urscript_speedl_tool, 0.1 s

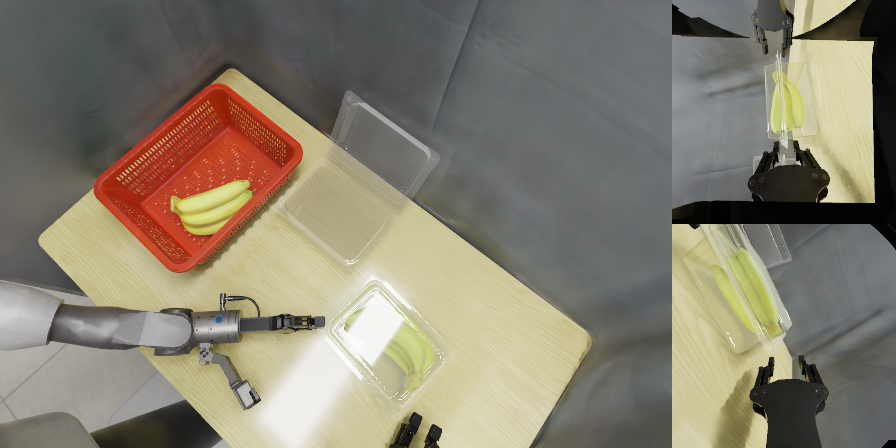R 146 673 -125, 49 3 87, 37 -91 -18, 46. L -30 682 41, 100 6 5, -6 100 -4, 26. Camera 747, 0 95 32, 100 0 0

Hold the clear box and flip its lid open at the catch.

speedl(in_tool([0.019, -0.028, 0.009, 0.00, 0.00, 0.00]), a=5) # right
rq_move(97) # right
speedl(in_tool([-0.065, -0.012, 0.028, -0.23, -0.23, -0.04]), a=5) # left
rq_move(162) # left
